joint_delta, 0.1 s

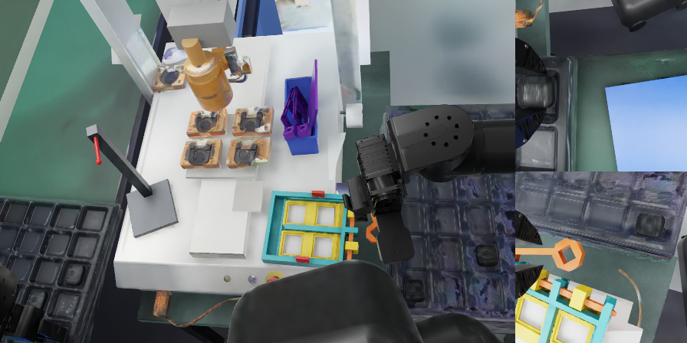R joints -80 -58 90 -125 26 -15 83, 362 -165 70, 16 -5 -99, 11 99 -3, 21. L joints -111 81 -115 -103 -106 -81 16, 330 488 40, -2 0 -100, 40 91 -1, 37. Camera -1 -9 967, 50 3 -86, -25 -95 -18

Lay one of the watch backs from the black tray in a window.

R500500500500500500500501 L476487526509554469516463
